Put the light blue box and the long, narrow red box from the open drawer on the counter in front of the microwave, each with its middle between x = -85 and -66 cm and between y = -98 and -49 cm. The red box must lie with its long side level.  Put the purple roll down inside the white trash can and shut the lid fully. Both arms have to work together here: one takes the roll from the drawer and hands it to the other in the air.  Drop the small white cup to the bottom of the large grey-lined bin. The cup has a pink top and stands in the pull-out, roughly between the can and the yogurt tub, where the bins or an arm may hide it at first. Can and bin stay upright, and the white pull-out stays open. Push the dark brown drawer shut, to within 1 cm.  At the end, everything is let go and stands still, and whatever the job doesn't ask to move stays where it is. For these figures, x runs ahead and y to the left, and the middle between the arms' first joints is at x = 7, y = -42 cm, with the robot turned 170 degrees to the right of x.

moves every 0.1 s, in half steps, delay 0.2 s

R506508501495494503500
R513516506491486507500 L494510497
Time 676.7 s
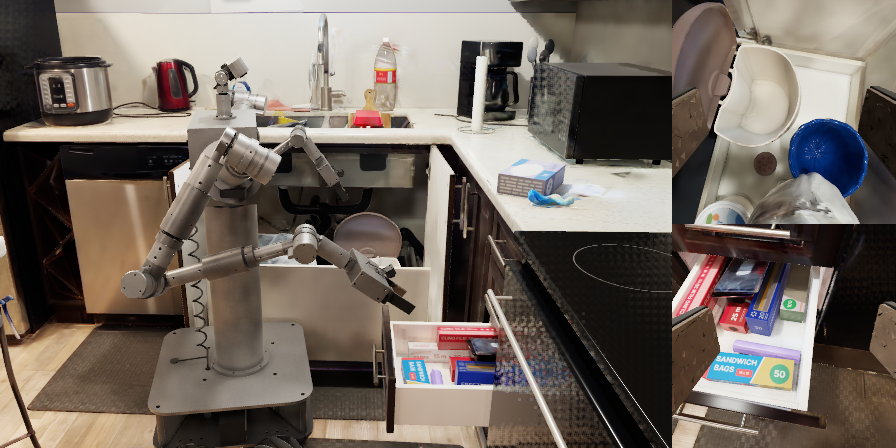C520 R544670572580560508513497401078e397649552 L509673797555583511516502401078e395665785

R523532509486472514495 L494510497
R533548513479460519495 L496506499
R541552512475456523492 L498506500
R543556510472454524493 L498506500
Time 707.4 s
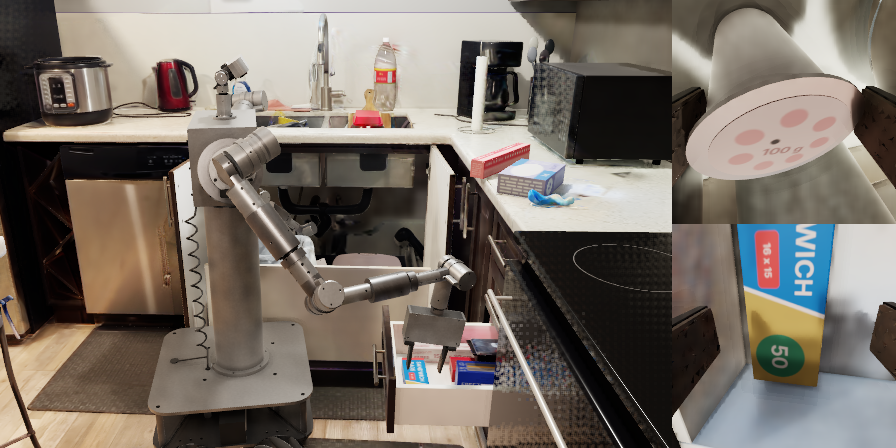C520 R559730590485599501599515501078e491656545 L485796811534584459594471519073e417669791

R496512501 L495488509
R492524501500502500500 L489476521
R488536502500504500500 L481464532
R488544502500504500500 L479458537
R490542501 L475442537509504509490
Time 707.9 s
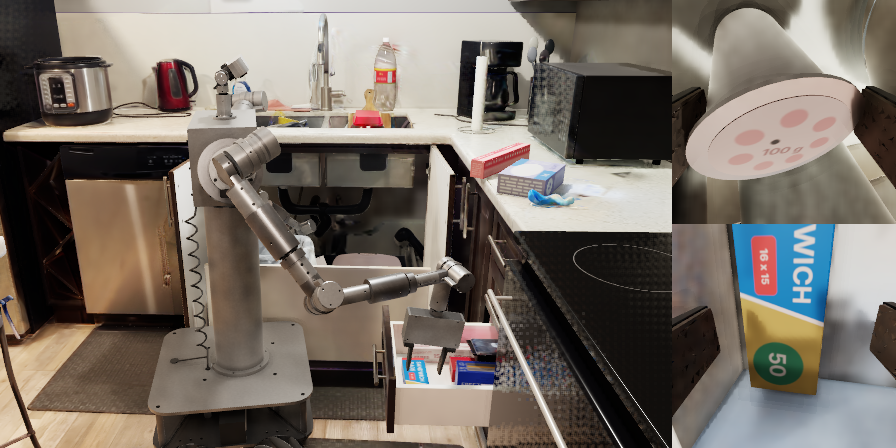C520 R558732591486599501599514500078e490657546 L483792814534584459594471519073e414669791

R494536501 L471426534518508519490
R498532502 L464410527528514530490
R498528500 L467396518535518537490
R498524500 L466394515539520540490
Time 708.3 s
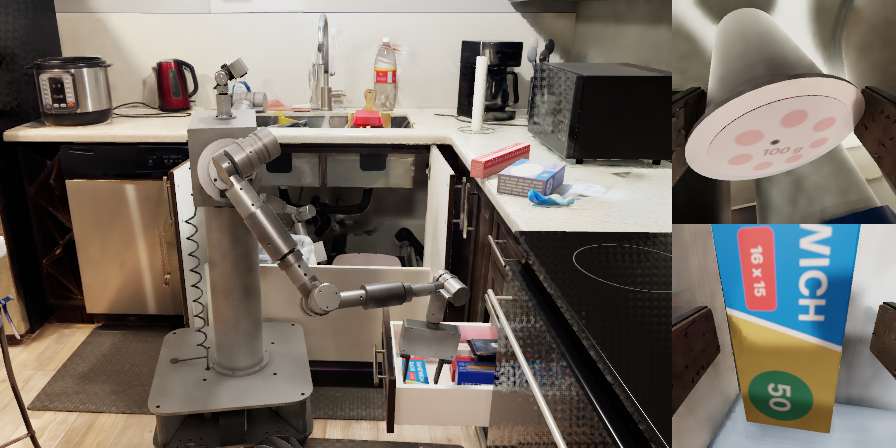C520 R557740591486599501599514499078e488658547 L479780822527589464596476514073e407668789

R498520500 L467392516539520542490
R498512500500500500472 L472388514537522538490
R500502500500500500472 L476380513538524534490
R500500500500500500486 L487374508537526523490
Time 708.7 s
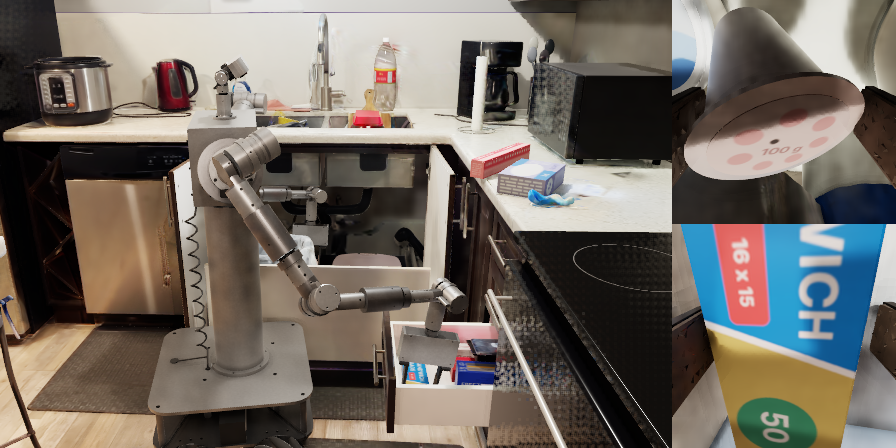C520 R556746591486599501599514498072e487659548 L471754826491599492600509496073e401668784

R500500500500502500486 L498376502532526515490
R500500500500500500486 L503376492527528512490
L508378487520530513490
L516378476512530514490
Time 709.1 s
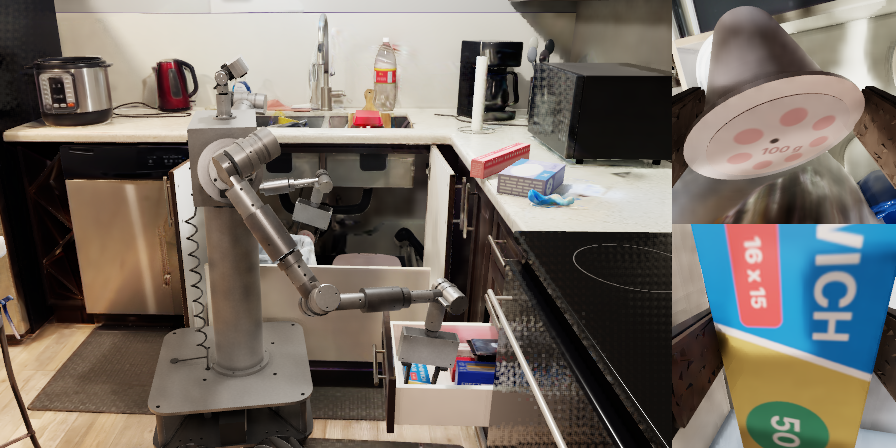C520 R556746591486599501599514499065e487659548 L468731827477596518595526484073e401667785

L515380466506528517490
L509394451495530518490
L499408437487532518490
L476440416475532517490
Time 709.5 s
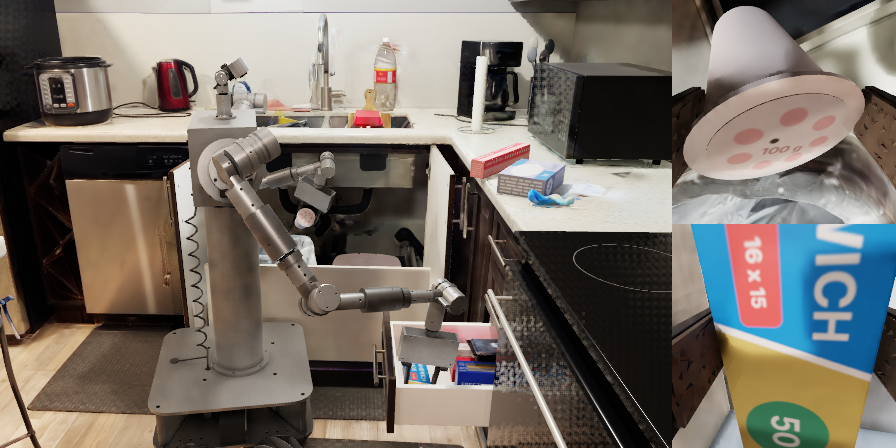C520 R556746591486599501599514499065e487659548 L470702820471590534584541464073e408667790

L456470399467532518490
L440488393463532519490
L435494392461530519490
L436512398463528517490
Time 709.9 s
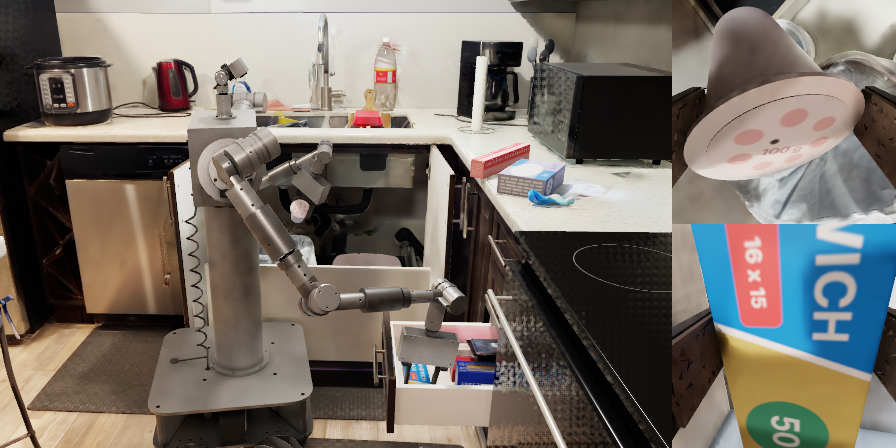C520 R556746591486599501599514499065e487659548 L464690802467591524566541437073e412668787

L439528402466528513490
L452542428475524507490
L461554450484518502490
L472544470490510503490
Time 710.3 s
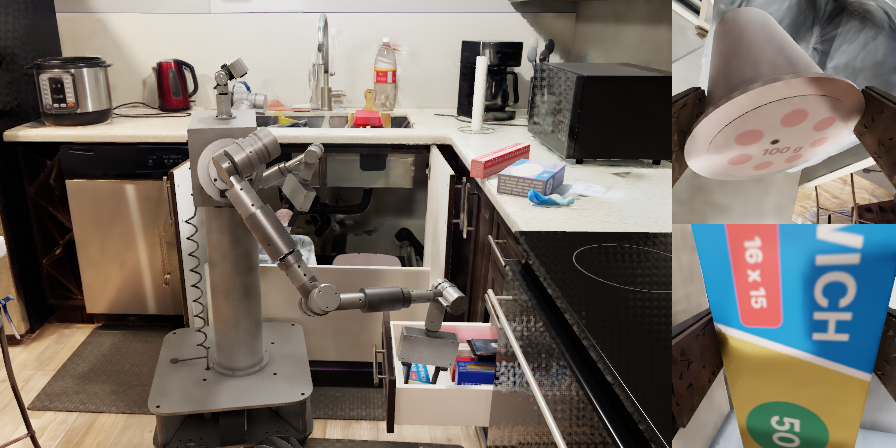C520 R556746591486599501599514499065e487659548 L451694781460591508546528416073e403668778

L480528481493506503490
L491512491
L496502497
hold
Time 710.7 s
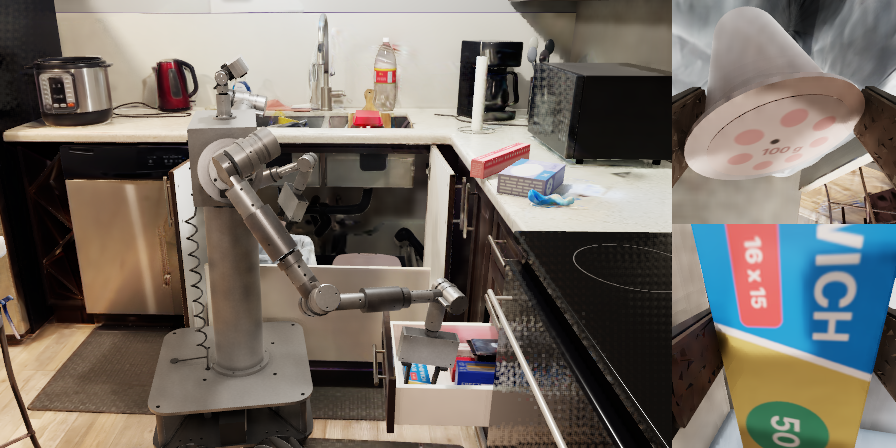C520 R556746591486599501599514499065e487659548 L447702775461592505539521411073e393665776

hold
R502484502 L500500500500500500514
R504466503 L500500500500500500506
R505440505
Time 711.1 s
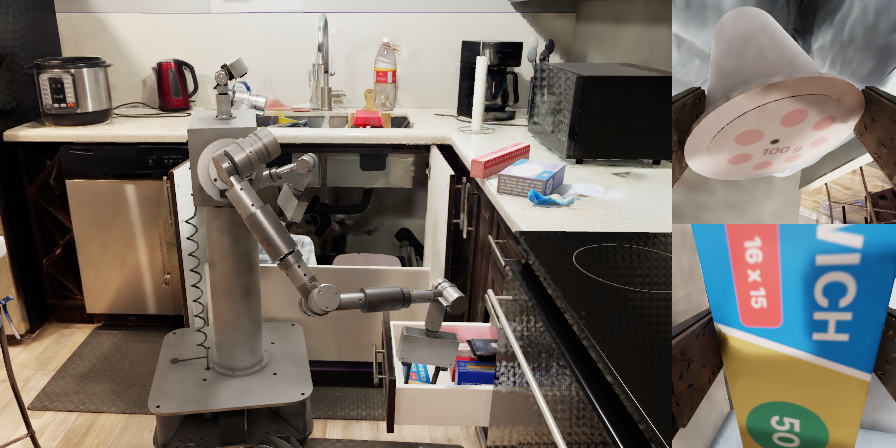C520 R556746591486599501599514499065e488659548 L446702775461592505539521410074e392665776

R507418511
R504394517 L512490498497506495500e507500519
R501380520 L523478493493510491500e515504522
R499378532 L549454485491520480500
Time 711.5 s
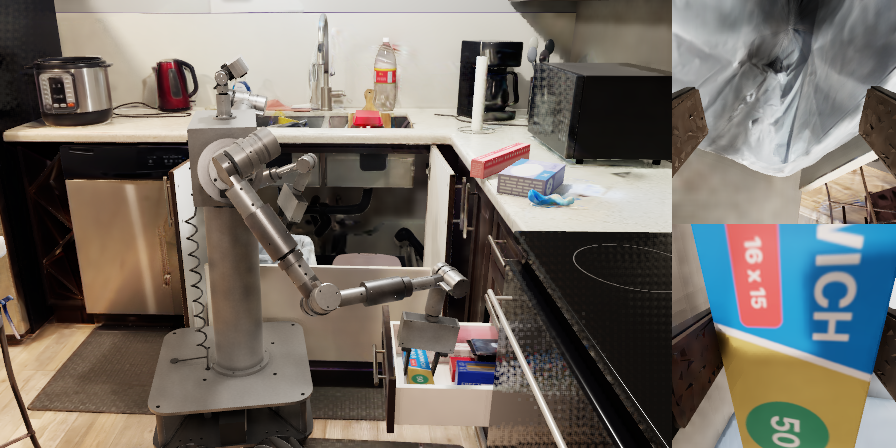C520 R556733592485599500599515499065e489658547 L447702774461592504538520410078e393665776

R498382544 L568438473486530474500
R499394566500496498490 L586436462484538471500
R498404585500492498490 L598436453484544469500
R498416601500490500490 L603440446486546468500
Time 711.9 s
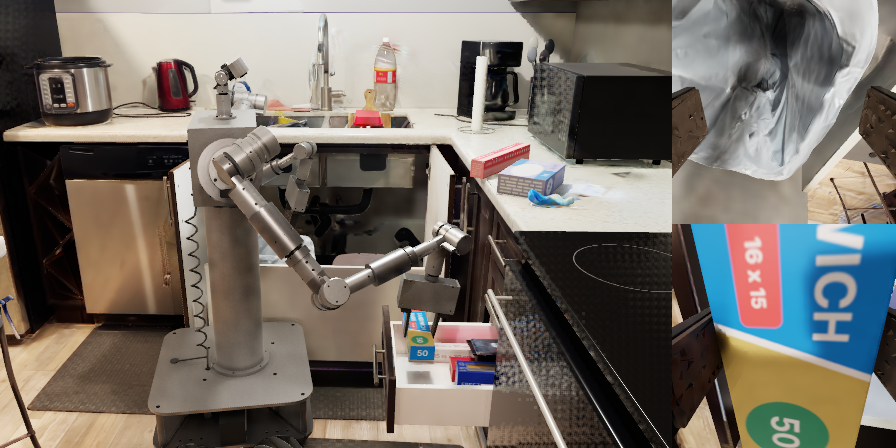C520 R555707600485599500599515499065e496654549 L457692770475597502524508403078e402667779

R499426609500490500490 L603446444486546468500
R496432613502490498490 L601448442486548468500e596498522
R496432613502490498490 L601446440488548468500e595492526
R496434611500490500490 L601446442488548468500
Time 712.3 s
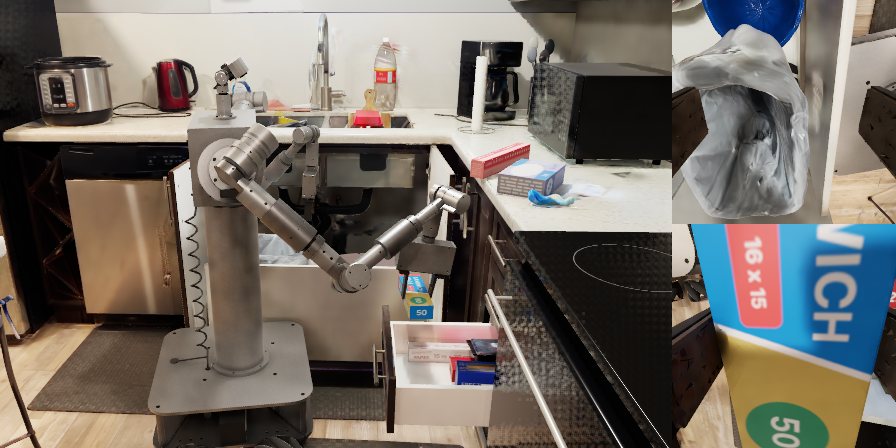C520 R555690621486599500599514505065e506650564 L479680758497600496489495401078e422669781

R497434609500490500490 L601448442488546468500
R495444590500494500490 L598452437486546470500
R497452578500494500490 L599454431484546471500
R499470552 L596460425483544475500
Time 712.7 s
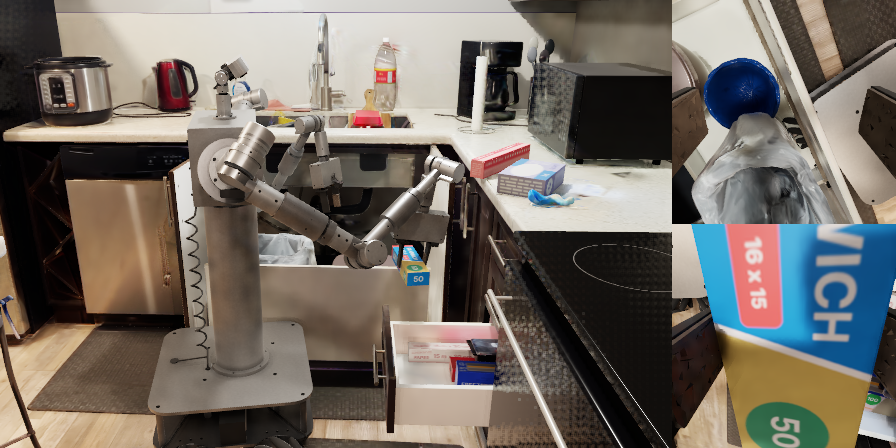C520 R554677643485599499598515512064e514643581 L500668744518597483452494412078e440667785

R497480532 L592464422483544475500
R498490516e495500522 L589470416481542477500
Re490506513 L586476409480542481500
L578484404480540485500
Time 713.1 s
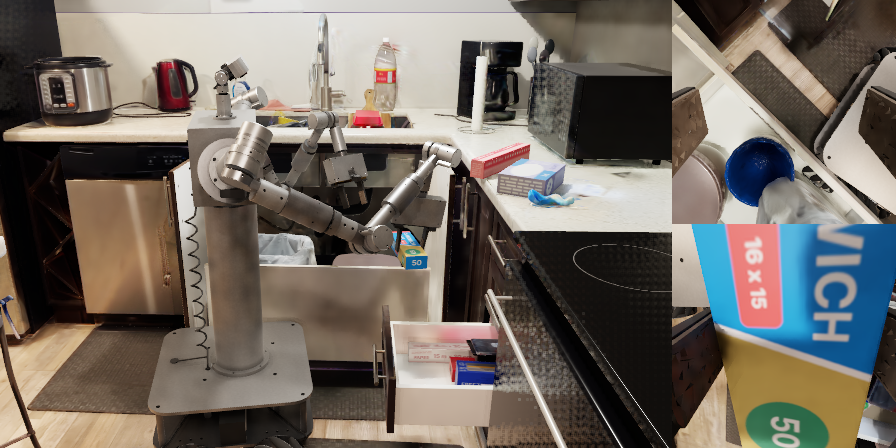C520 R553671653485599499598515514064e517639591 L520660728526589463424496435078e453663785

L574490403480538487500
L570492403477538489500
L568496403479536491500
L558496417483530492500
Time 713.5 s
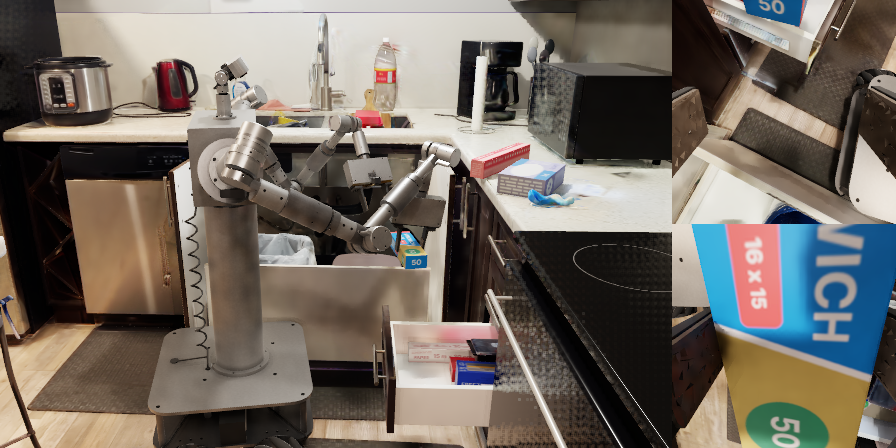C520 R554671653486599498598515513064e516639592 L537658708522579443408498462078e463660782

L548494432485524492500
Re491506509 L533494454491516495500
Re490506511 L520496473494510497500
L510498487496506499500
